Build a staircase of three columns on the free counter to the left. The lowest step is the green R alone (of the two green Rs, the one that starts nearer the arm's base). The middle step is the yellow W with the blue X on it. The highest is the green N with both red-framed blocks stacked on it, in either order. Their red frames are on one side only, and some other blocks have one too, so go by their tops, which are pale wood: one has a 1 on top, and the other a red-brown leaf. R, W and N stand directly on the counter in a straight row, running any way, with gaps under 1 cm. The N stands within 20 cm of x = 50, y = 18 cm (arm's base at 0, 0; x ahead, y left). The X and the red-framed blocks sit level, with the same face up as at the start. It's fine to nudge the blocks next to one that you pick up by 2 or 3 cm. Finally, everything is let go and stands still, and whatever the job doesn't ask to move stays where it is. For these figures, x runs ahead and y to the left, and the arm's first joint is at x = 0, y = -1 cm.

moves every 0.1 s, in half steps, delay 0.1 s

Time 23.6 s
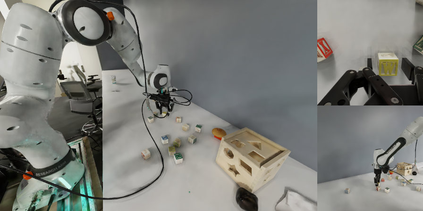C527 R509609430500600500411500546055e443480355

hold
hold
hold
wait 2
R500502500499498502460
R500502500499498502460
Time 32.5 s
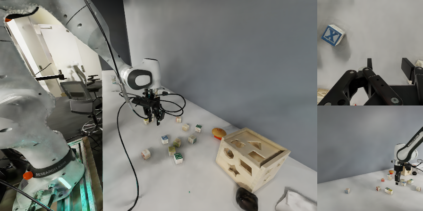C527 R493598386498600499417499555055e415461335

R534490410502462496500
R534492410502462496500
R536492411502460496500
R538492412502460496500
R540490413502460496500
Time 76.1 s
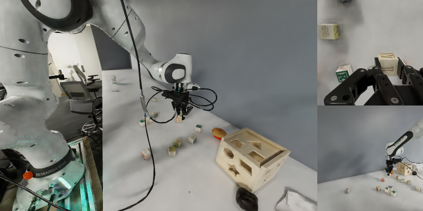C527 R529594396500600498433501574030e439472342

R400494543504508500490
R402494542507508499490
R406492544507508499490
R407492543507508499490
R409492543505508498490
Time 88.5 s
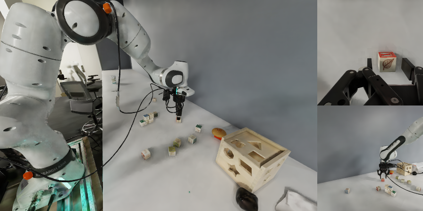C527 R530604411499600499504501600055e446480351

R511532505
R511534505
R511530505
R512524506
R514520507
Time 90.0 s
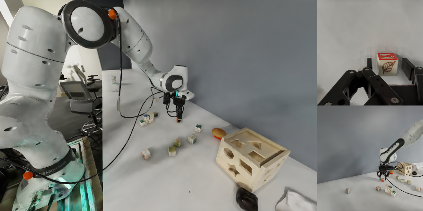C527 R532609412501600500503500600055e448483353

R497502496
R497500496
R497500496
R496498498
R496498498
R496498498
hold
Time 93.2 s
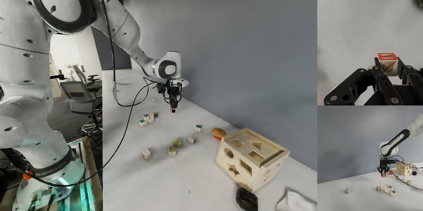C527 R520592413500600499484501599030e436472348

R393480495503454499490
R392480497504454500490
R394480498505454498490
R394480500507454499490
R401486501508460497490
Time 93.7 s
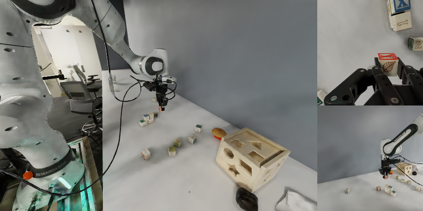C527 R502588413499600497456502590030e425466344

R411492502508466497490
R425498502508472497490
R445512502508482497490
R463522502507490499490
R478528504507494499490
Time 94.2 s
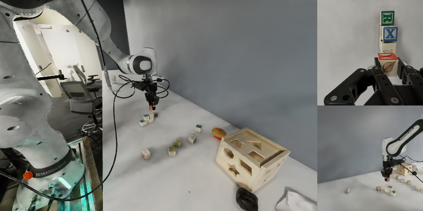C527 R487587413499600497441502580030e416462341

R486528506507496499490
R488526510507498499490
R490526511507498499490
R491526513507498499490
R495524513508498497490
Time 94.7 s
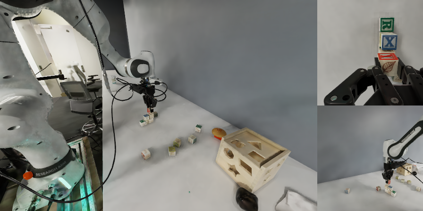C527 R484591412499600497439502579030e416462341

R499522515507500499490
R501520516507500499490
R502518514507500499490
R504516515507500499490
R502514514507500499490
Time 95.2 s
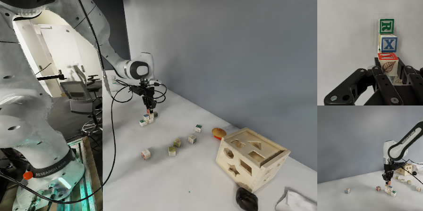C527 R484592412499600497439502579030e416462341

R502512514507500499490
R502512514507500499490
R502512514507500499490
R501510512
R500508509
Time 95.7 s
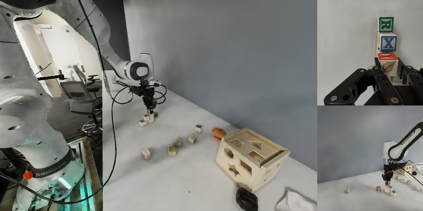C527 R484593413500600499439500580030e416462341

R500504504
hold
hold
hold
hold
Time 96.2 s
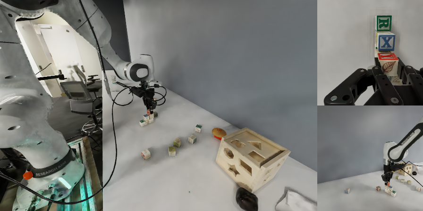C527 R484594414500600501439499579030e417462342

hold
hold
hold
hold
hold
R500498500498500499526
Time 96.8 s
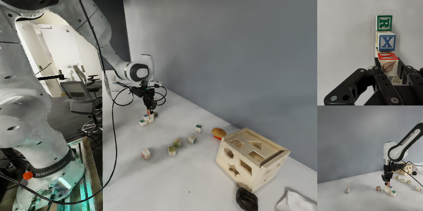C527 R484594413499600501439499579030e417462342

R500498500498500499526
R500498500498500499526
R501498498498500499519
R501498498498500499510
hold
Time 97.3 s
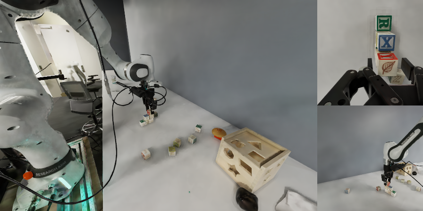C527 R484594414499600501439499579055e417462342

hold
hold
hold
hold
hold
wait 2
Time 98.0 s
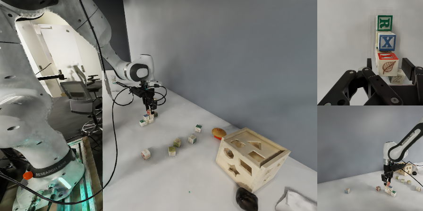C527 R484594414500600500438500579056e417462341

R497482496500502500531
R492464494500502500531
R492442494500502500529
R493426496502502501520
R496416503502502501511
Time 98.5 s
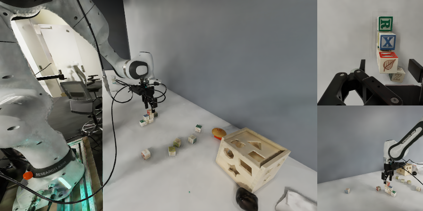C527 R484588412501600499439501579084e414461340

R497412510
R496438512
R494466512504498504500
R490490511504498506500
R490504511504498506500
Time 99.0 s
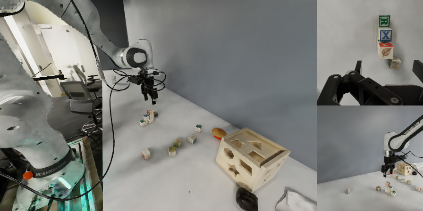C527 R485577412503600499440503580087e408459336

R490506511504498506500
R492506512504498506500
R493506510504496506500
R496504507503496504500
R500504504
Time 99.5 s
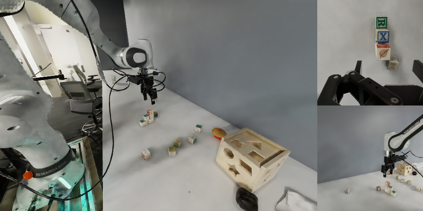C527 R484577413501600500440501580087e408459336

R503504504
R503502504
R503500504
R504500502
hold
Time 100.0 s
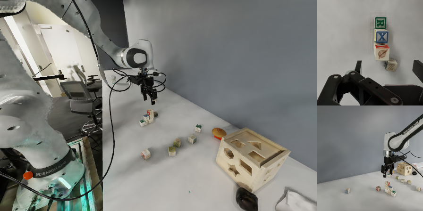C527 R484577413500600500439500579087e408459337

hold
hold
hold
hold
hold
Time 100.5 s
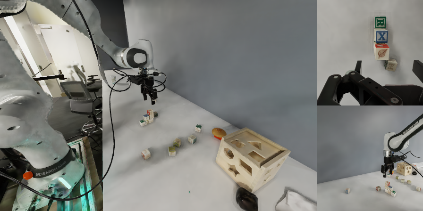C527 R484577414500600500439500579087e408460337

hold
hold
hold
hold
hold
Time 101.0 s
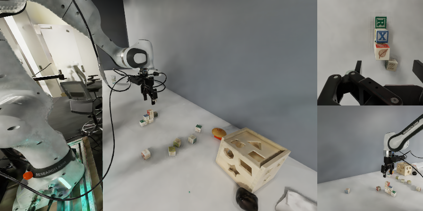C527 R484577413500600500439500579087e409460337

hold
hold
hold
hold
hold
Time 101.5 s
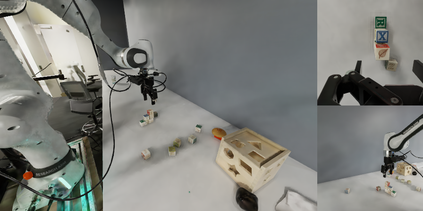C527 R484577413500600500439500579087e409460337

done
